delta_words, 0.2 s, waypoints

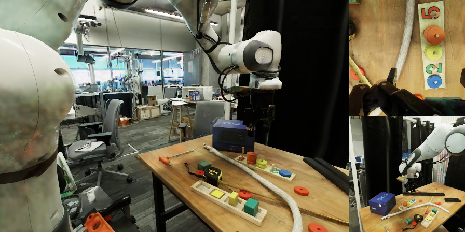R 300 207 602, -2 100 3, 85 0 53, 83. Camera 355, -1 21 98, 100 3 0

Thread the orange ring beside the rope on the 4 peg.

R up 4 near 14 tipnear 2 tipright 1
